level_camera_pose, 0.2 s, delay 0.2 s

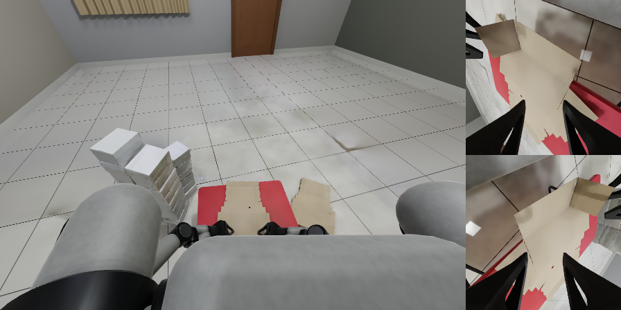R 135 753 251, -60 75 26, -71 -66 25, 43. L -18 753 258, 60 75 26, -72 66 -24, 45. Base. Camera 835, 0 71 70, 100 0 0
R534688313440575526429434525043 L495688314560575526428566476045 B500500500

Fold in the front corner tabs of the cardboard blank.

R531687313439575527429434525045 L498688314561575526429566476045
